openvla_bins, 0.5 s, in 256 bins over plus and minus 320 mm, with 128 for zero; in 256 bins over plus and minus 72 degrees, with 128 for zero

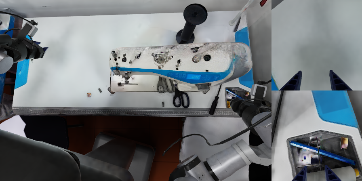R 461 38 770, 19 -39 90, 97 21 -12, 26. L -437 -212 815, 17 -39 91, 84 54 8, 40. Camera 843, -8 -16 -98

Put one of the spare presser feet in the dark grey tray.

132 134 125 123 138 126 62 128 128 128 128 128 128 99
